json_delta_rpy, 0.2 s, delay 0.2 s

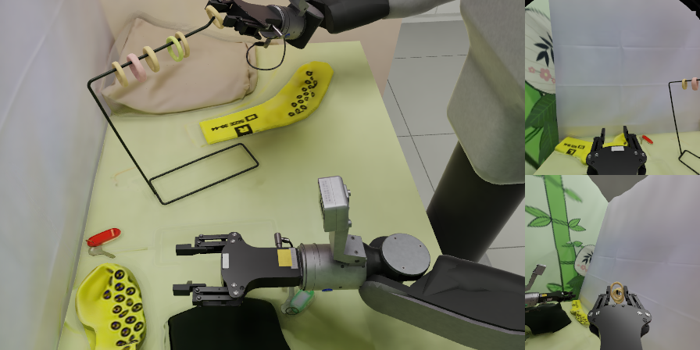R 418 -158 300, 59 67 46, 64 -73 23, 30. L 474 190 162, 100 0 9, 0 -100 0, 44. Camera 394 460 635, -3 -66 -75, -100 7 -1

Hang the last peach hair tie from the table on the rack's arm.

{"right": {"position": {"x": 8.3, "y": 4.1, "z": -5.1}}}
